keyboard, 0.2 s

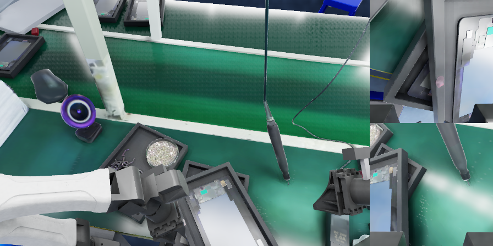R 345 625 205, -51 77 38, 86 42 29, 20. L -16 667 141, 34 94 -2, 90 -32 31, 30. Camera 771, 0 80 60, 100 0 0

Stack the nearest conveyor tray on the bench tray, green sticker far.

L> d1 s1 x1
